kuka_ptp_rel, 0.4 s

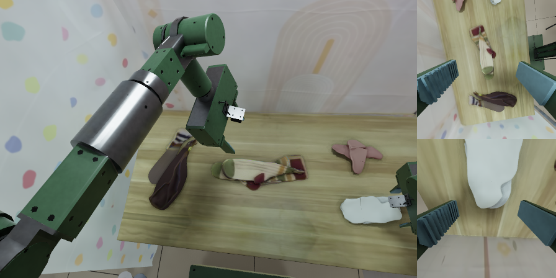R joints 49 99 -83 -108 -12 -32 107, 396 -405 76, 0 -15 -99, 100 7 -1, 85. L joints 132 -109 -96 -54 149 80 88, 496 49 281, -6 -34 -94, -98 18 0, 86. Camera 221 16 817, 42 15 -89, 11 -99 -12

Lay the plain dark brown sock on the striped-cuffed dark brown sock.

R: PTP_REL {A1 1.03, A2 -1.52, A3 0.51, A4 -0.08, A5 -0.31, A6 -0.67, A7 -0.77}
R: GRIP(86.0)
L: GRIP(86.0)
